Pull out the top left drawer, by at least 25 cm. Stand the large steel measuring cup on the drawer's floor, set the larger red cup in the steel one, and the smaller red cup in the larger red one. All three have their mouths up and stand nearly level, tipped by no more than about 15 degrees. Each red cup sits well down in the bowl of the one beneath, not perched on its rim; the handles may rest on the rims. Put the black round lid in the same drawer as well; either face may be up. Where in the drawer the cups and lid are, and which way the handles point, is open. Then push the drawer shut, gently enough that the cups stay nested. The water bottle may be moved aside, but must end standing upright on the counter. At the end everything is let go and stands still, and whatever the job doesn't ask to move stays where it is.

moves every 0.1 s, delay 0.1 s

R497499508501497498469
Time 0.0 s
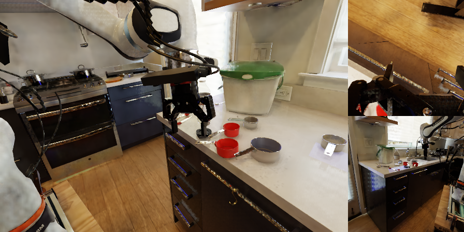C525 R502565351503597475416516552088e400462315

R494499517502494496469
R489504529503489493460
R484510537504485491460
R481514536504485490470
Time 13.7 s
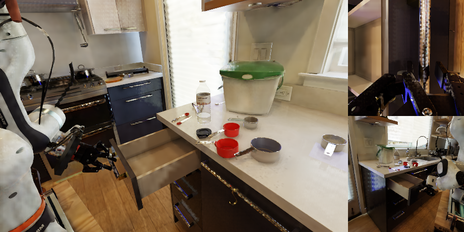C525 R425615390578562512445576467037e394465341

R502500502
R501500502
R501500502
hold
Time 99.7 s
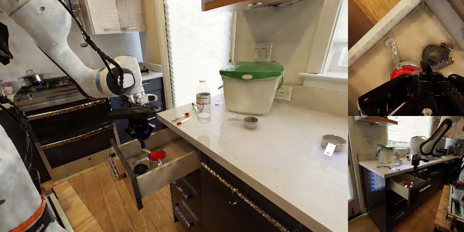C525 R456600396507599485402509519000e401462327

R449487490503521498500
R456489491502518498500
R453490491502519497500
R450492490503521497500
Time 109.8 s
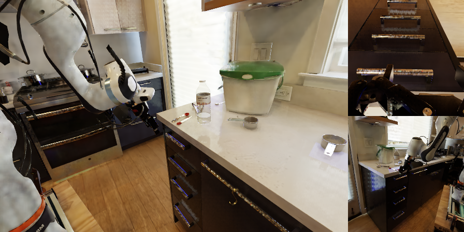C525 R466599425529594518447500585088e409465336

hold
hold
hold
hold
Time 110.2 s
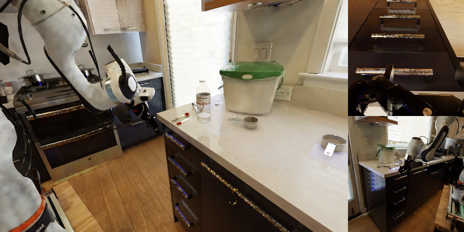C525 R466599425529594518447500585088e409465336

done
